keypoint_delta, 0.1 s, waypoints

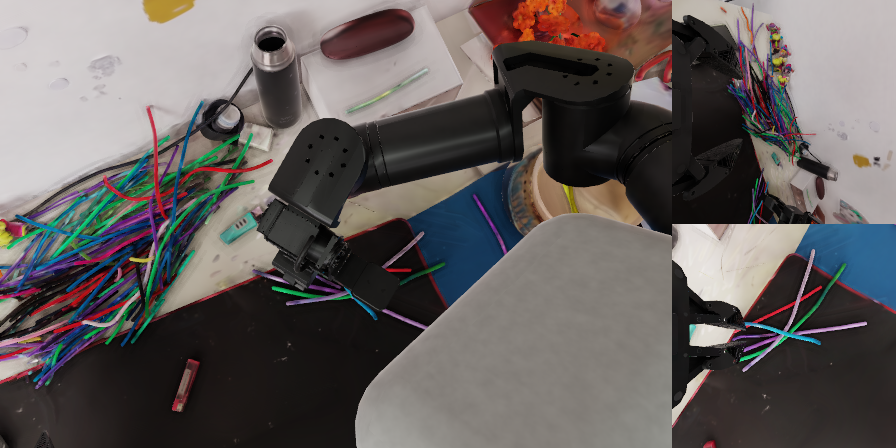R -40 870 152, 0 100 1, -53 0 -85, 18. L -383 689 -69, -5 60 80, 100 -1 7, 92. Camera 905, 0 97 25, 100 0 0

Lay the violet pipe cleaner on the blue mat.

R502514498499500495503500503
